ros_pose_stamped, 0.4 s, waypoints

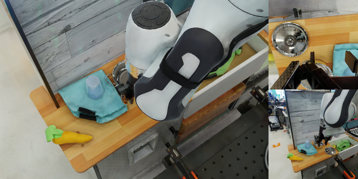R 531 107 98, 4 2 -100, 4 100 2, 57. Camera 196 341 928, 38 -24 -89, -54 -84 0
pose: {position: {x: 0.5312, y: 0.1074, z: 0.0981}, orientation: {x: 0.020, y: 1.000, z: 0.008, w: 0.021}}
gripper: {position: 0.0566}

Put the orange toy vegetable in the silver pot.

pose: {position: {x: 0.5404, y: 0.1964, z: 0.0981}, orientation: {x: -0.286, y: 0.958, z: 0.001, w: 0.009}}
gripper: {position: 0.0561}
